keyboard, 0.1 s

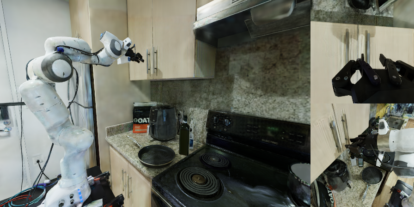R -121 -193 1105, 62 35 70, -74 0 67, 51. Camera 541, 0 15 99, 100 1 0

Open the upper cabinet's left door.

> d7 f4 w7 x1
